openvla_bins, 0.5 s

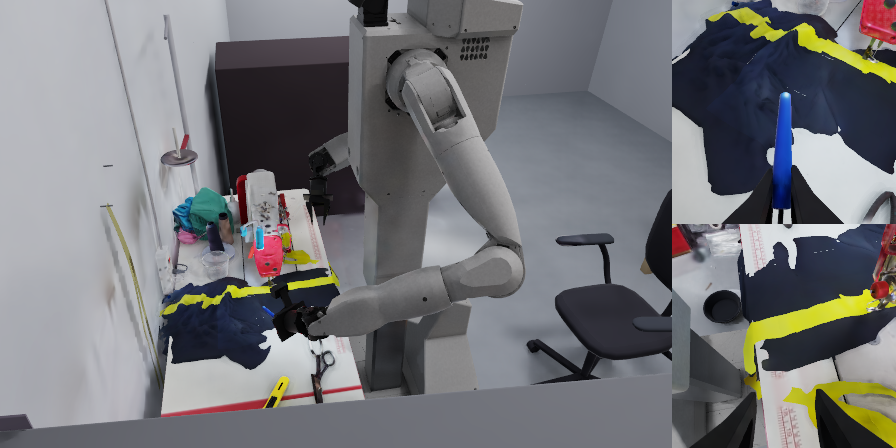R -62 -8 1802, 0 97 -22, -100 0 0, 37. L -161 261 1431, -56 11 82, 74 -39 55, 11. Base. Camera 1170, 0 -83 -56

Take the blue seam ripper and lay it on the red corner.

128 119 135 129 127 129 108 108 162 89 127 99 107 0 128 128 128
